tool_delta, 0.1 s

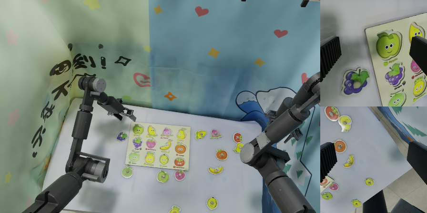R 457 1010 445, 1 100 -7, 67 -6 -74, 74. L -142 1259 631, 44 90 -3, 86 -43 -27, 74. Camera 1316, 1 87 49, 100 -1 0

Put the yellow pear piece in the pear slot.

R500500500 L506514516493501504500
